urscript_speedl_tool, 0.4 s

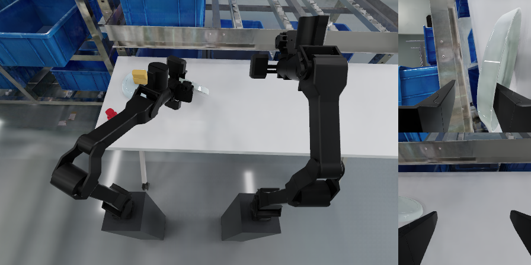R 237 439 484, -2 65 76, 100 1 2, 86. L -46 563 558, 44 34 83, -15 94 -30, 37. Camera 718, 2 87 50, 100 -2 0

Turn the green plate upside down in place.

speedl(in_tool([0.000, 0.000, 0.000, 0.00, 0.00, 0.00]), a=5) # right
rq_move(0) # right
speedl(in_tool([0.000, 0.130, -0.033, -0.91, -0.01, -0.01]), a=5) # left
rq_move(43) # left
